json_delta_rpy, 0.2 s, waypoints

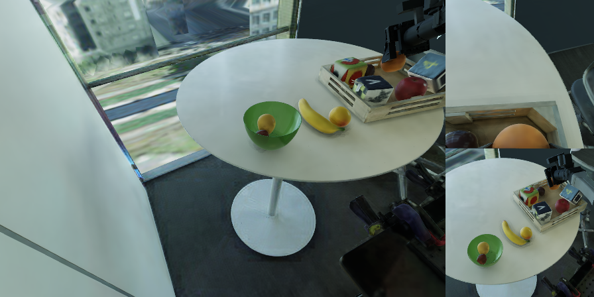R 591 -306 69, 71 -34 -61, -35 -93 12, 65. Camera 146 542 457, 66 -24 -72, -43 -90 -9

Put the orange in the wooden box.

{"arm": {"position": {"x": 2.9, "y": -9.3, "z": -3.4}, "rotation": {"roll": -1.7, "pitch": -0.4, "yaw": -1.0}, "grip": 0.84}}
